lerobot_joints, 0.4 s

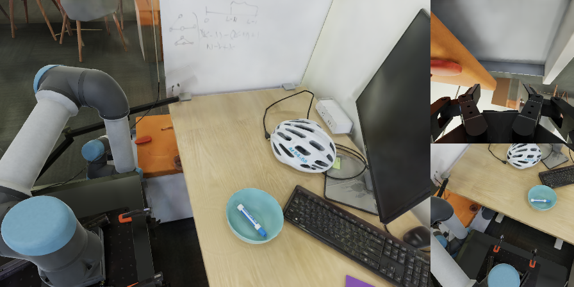R joints -115 -11 108 -243 -90 168, 629 -147 -192, 75 -36 -56, 31 93 -18, 62. Camera -326 -231 740, 62 -28 -73, -32 -94 8
{"j1.pos": -114.9, "j2.pos": -11.1, "j3.pos": 107.8, "j4.pos": -242.7, "j5.pos": -90.3, "j6.pos": 167.9, "grip.pos": 73}

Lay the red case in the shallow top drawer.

{"j1.pos": -115.0, "j2.pos": -10.8, "j3.pos": 107.6, "j4.pos": -243.7, "j5.pos": -94.7, "j6.pos": 173.3, "grip.pos": 73}
